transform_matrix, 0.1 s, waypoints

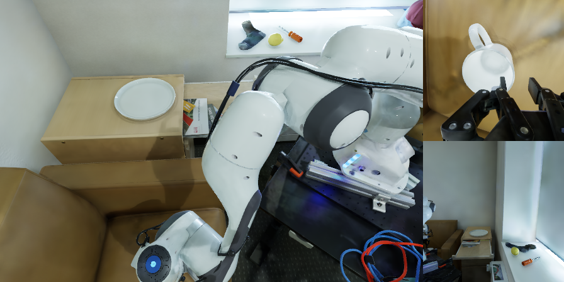R 270 612 -83, 6 -5 -100, -83 56 -8, 40. Camera 112 624 761, 37 -47 -80, -79 -62 0
matrix: -0.559 -0.827 0.064 0.270 -0.829 0.556 -0.055 0.612 0.010 -0.083 -0.996 -0.083; gripper: 0.040

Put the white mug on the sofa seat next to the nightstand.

matrix: -0.574 -0.817 0.043 0.267 -0.818 0.572 -0.055 0.608 0.020 -0.067 -0.998 -0.030
